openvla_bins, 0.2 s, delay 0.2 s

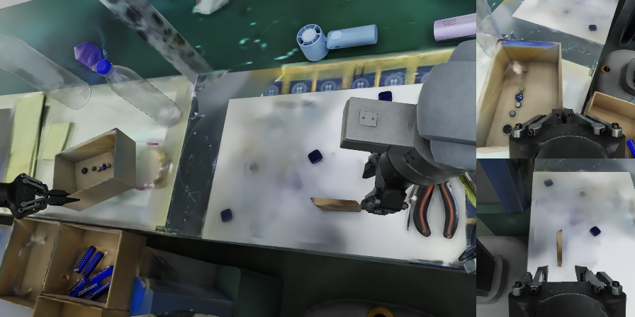R 183 47 596, -1 29 96, 17 -94 29, 41. L -350 87 891, 85 10 51, 18 87 -47, 3. Camera 718, -45 -34 -82

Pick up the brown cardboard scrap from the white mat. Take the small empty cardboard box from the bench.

128 128 128 128 128 128 102 134 132 146 128 128 128 0
